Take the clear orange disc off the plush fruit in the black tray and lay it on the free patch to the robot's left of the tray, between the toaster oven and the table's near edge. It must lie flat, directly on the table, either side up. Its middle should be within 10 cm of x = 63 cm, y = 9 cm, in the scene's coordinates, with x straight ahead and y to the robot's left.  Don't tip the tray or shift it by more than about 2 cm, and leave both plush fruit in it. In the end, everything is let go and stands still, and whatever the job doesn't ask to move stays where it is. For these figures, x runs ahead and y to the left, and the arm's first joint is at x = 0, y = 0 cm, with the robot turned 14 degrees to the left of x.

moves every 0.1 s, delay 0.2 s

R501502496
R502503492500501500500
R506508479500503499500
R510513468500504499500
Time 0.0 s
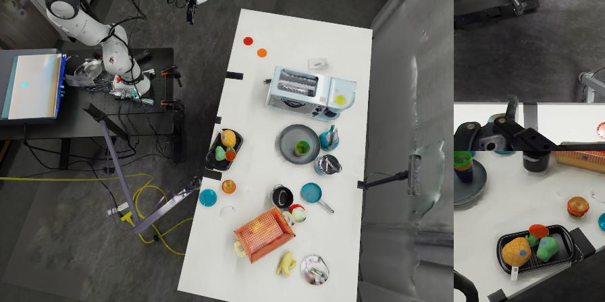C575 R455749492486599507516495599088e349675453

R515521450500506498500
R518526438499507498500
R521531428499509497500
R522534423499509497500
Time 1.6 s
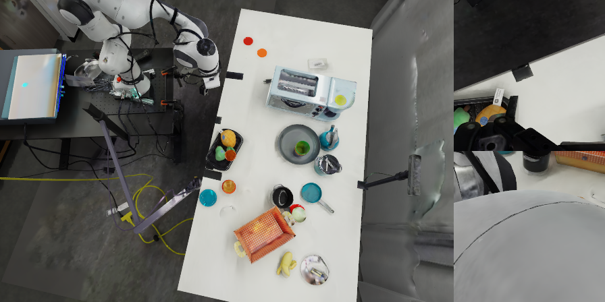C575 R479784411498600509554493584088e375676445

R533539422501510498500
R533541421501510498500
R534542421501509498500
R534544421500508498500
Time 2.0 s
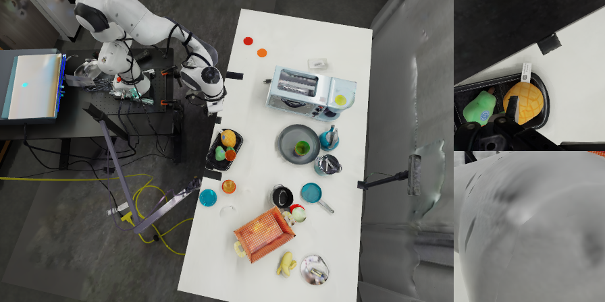C575 R485795388501600509563492577088e391681439

R533544423500506498500
R533545425500505498500
R531543431500503498500
R529541436
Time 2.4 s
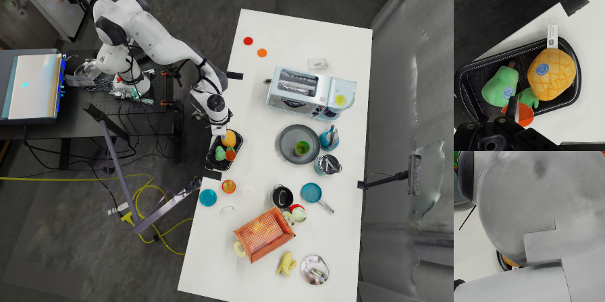C575 R492807366503600509570491571088e406691430

R526538446
R524534455
R521528466
R518523473
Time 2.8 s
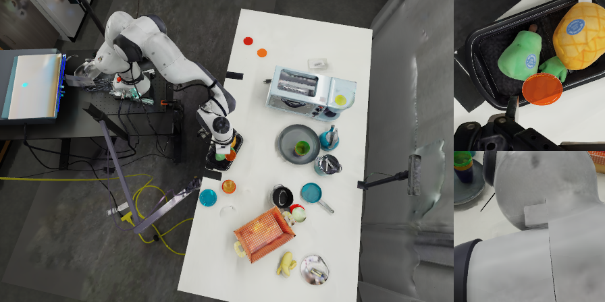C575 R497819349504600507572492569088e417703421

R514516482503499499500
R511511488503499499500
R509506494503499499500
R507502499503498499500
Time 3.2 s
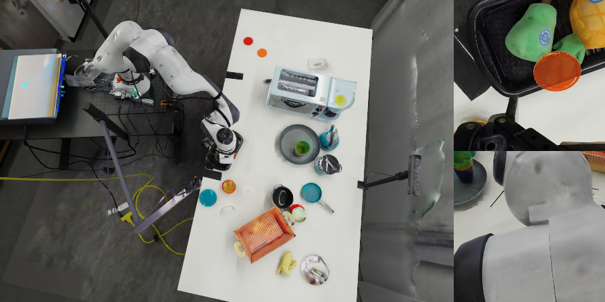C575 R501825342504600506572493569088e421711416

R505500501503498499500
R504499503503499499500
R502499503503499499500
R502500503503499499500
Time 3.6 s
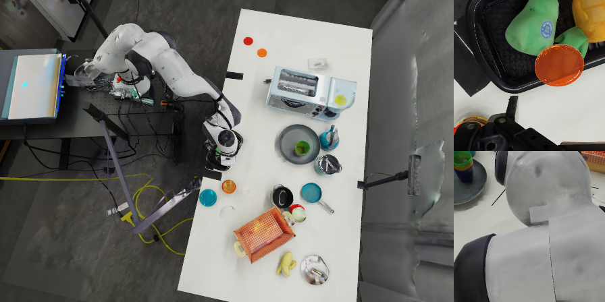C575 R502826341504600506571493570088e422713415

R501500502
hold
hold
hold
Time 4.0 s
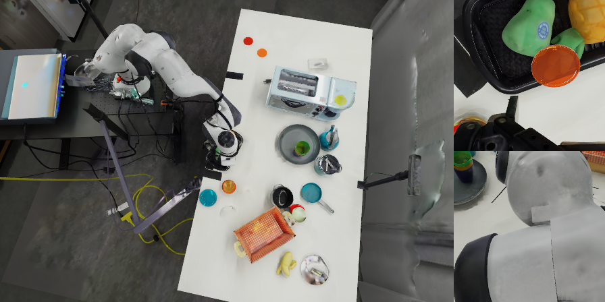C575 R502826341505600509571490570088e422713415

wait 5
R499504501
R498509503
R498521506500500501500
R498533509
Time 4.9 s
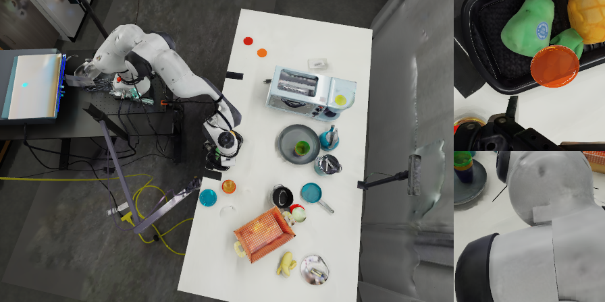C575 R502826342505599509571490570088e422714414

R498542508499500502500
R499547506
R500543503
R502537502
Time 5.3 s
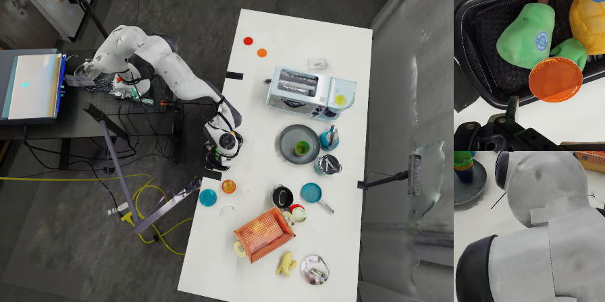C575 R501836345502599511571491570088e424717413

R503528500
R504520499
R504514497
R504510497
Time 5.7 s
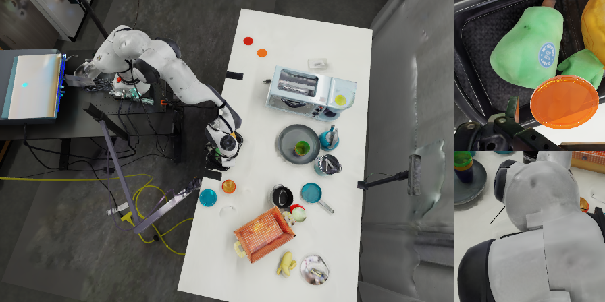C575 R501847346501599511571491570088e426722413

R504506496
R504503496
R504502496
R504501496
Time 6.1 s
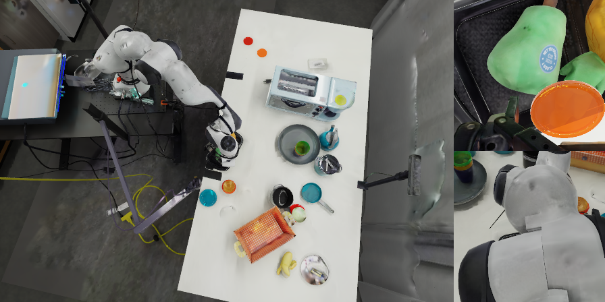C575 R501849346501599511571492570088e427723412

R503501497
R502501498
hold
hold
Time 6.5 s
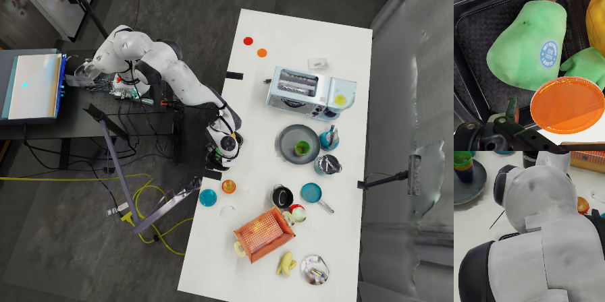C575 R502849345502600509571492570088e427724412

R499500501500500500460
R499500501500500500460
R499500501500500500460
R499500501500500500460
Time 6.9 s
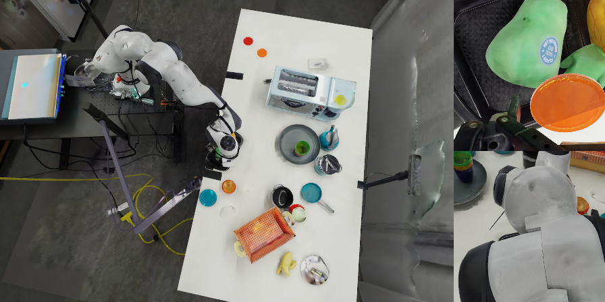C575 R502849345503600509571492570075e427724412

R498500501500500500460
R498500501500500500460
R499500501500500500460
hold
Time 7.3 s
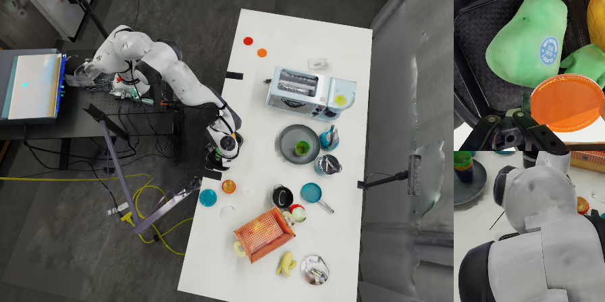C575 R502849345503600509571492570066e427724412

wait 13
R499494500
R499490499
R499476499
R498464499
R499450511
